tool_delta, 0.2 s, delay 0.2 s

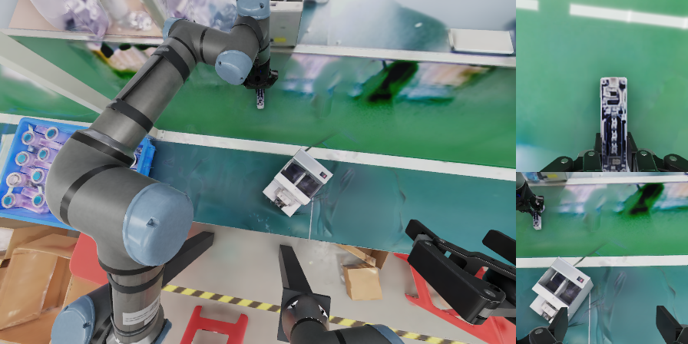R 222 237 -41, 6 88 47, 99 0 -14, 88. L -32 628 420, 0 100 0, -100 0 0, 26. Camera 654, -6 99 14, 100 7 0

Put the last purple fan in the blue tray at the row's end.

R500500500500500500501 L505503446500500500474
